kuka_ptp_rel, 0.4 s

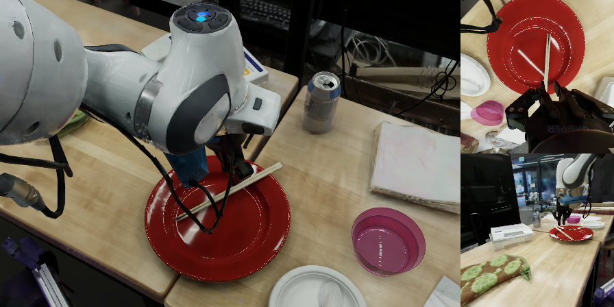R joints 15 -12 0 -150 -5 144 29, 439 110 76, 12 -2 -99, 18 98 1, 29. Camera 142 -252 719, 39 48 -78, 78 -63 0

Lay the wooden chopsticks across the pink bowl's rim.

PTP_REL {A1 -0.20, A2 4.68, A3 0.05, A4 -1.10, A5 -1.09, A6 5.72, A7 1.12}
